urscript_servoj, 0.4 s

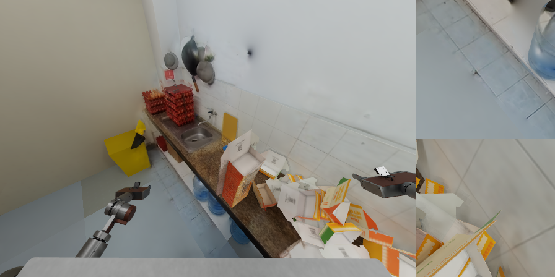R joints 67 -26 -55 -109 50 55 -5, 436 -738 526, 79 -23 -57, 0 -93 37, 84. L joints -80 -90 102 -102 16 46 -19, 543 427 224, 73 2 -68, 3 -100 0, 84. Torso joints 420. Base. Head 0 39. Camera 59 -1 1045, 77 0 -64, 0 -100 1
servoj([1.1767, -0.4622, -0.9531, -1.8963, 0.8806, 0.9545, -0.0813]) # right
rq_move(0) # right
servoj([-1.3939, -1.5638, 1.7876, -1.7723, 0.2770, 0.8095, -0.3354]) # left
rq_move(0) # left
set_torso([0.420])
set_base([0.000, 0.000, 0.0000])
set_head([0.0003, 0.6850])

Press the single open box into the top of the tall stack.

set_base([0.013, -0.005, 0.0254])
